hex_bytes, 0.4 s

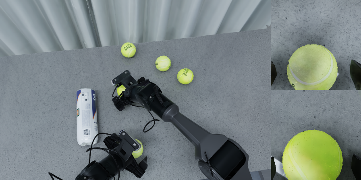R -34 711 319, -34 85 41, 77 0 64, 99. L -8 688 96, 40 82 42, 73 -1 -68, 99. Camera 737, 0 91 42, 100 0 0

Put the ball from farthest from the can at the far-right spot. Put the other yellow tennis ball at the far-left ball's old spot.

6558D43B67B780E86E00687E4F153B9427FF631000
